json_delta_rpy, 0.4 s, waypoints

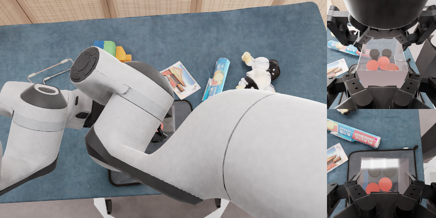R 381 -9 195, 0 -40 -92, -100 0 0, 74. L 384 50 191, -3 -86 -51, -100 4 1, 74. Camera 140 1 872, 38 -2 -93, -5 -100 0

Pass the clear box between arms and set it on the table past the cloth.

{"right": {"position": {"x": -1.0, "y": 0.9, "z": 0.3}, "rotation": {"roll": 0.0, "pitch": 0.1, "yaw": 0.0}, "grip": 0.40}, "left": {"position": {"x": -2.6, "y": 0.0, "z": 6.5}, "rotation": {"roll": -0.9, "pitch": -0.1, "yaw": 0.4}, "grip": 0.40}}
